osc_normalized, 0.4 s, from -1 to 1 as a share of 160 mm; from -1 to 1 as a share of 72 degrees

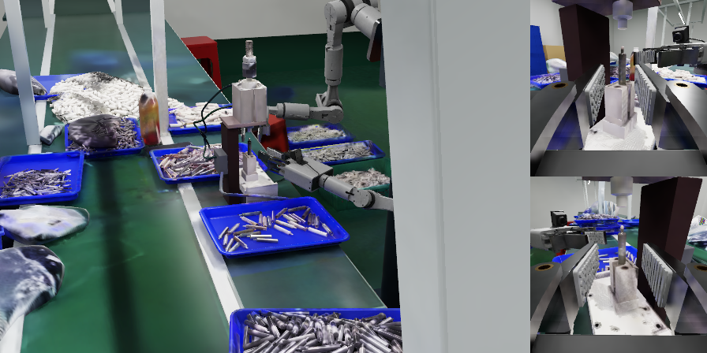R 427 -151 173, 30 95 -6, 95 -30 -1, 39. L 413 -30 161, 53 -84 11, -85 -53 1, 27. Camera 901 1625 851, -26 -88 -40, -96 28 0

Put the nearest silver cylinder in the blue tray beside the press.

[0.092, 0.264, -0.020, 0.000, -0.006, 0.006, 0.30, 0.000, 0.000, 0.000, 0.000, 0.000, 0.000, 0.30]
